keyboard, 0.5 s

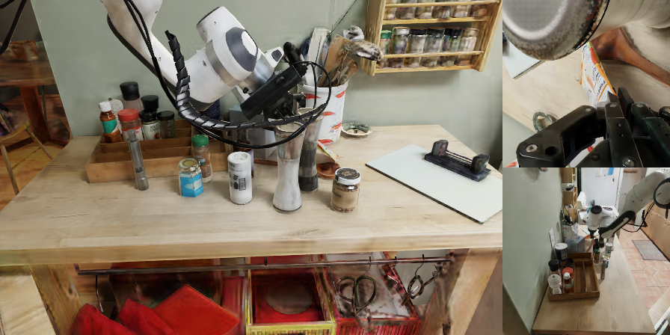R 111 358 790, 59 81 7, -81 59 -4, 7. Camera 460, -1 50 87, 100 3 0

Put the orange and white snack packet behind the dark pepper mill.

> r1 x7
